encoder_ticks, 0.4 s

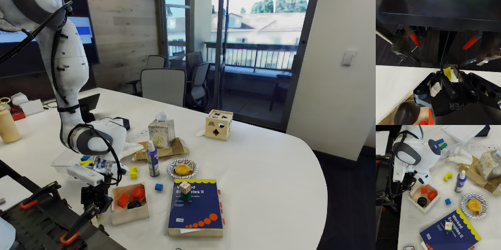R joints 17 46 -10 -140 19 150 -15, 249 11 38, -57 -2 -82, -4 100 0, 38. Camera 9 -546 638, 77 46 -44, 51 -86 -2
2236,2568,1940,453,2264,3750,1878,38

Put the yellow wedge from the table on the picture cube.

2225,2579,1947,456,2270,3773,1869,38
